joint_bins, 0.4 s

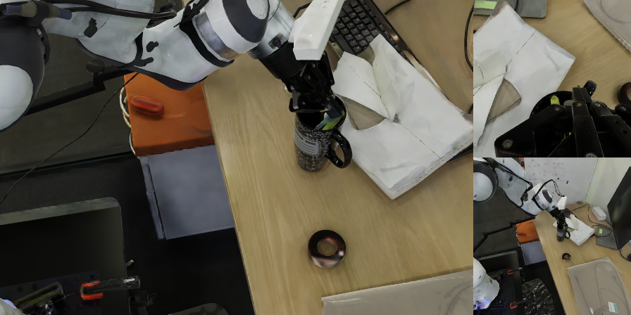R joints 40 15 -7 -120 -60 137 -72, 592 250 188, 58 -36 -73, -52 -86 2, 3. Camera 318 -324 1011, 10 53 -84, 98 -19 0

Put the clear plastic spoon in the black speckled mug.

129 128 127 128 128 128 128 0
